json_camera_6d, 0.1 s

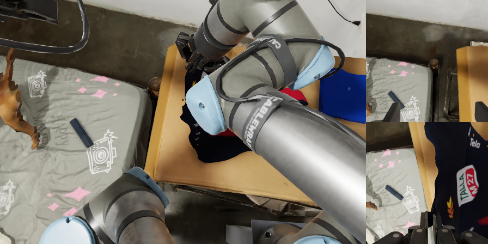R 21 -138 631, -31 20 93, 88 43 20, 9. L -257 -177 435, 8 -14 99, 99 7 -7, 88. Camera 762, -4 -34 -94
{"right": {"position": [0.021, -0.138, 0.631], "rotation": [0.359, -0.881, 0.308, 0.880, 0.429, 0.203], "gripper": 0.009}, "left": {"position": [-0.257, -0.177, 0.435], "rotation": [0.064, -0.987, -0.149, 0.995, 0.075, -0.070], "gripper": 0.088}}

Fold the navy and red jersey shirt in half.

{"right": {"position": [0.035, -0.136, 0.620], "rotation": [0.359, -0.880, 0.310, 0.861, 0.440, 0.253], "gripper": 0.000}, "left": {"position": [-0.257, -0.177, 0.435], "rotation": [0.064, -0.987, -0.149, 0.995, 0.075, -0.069], "gripper": 0.088}}
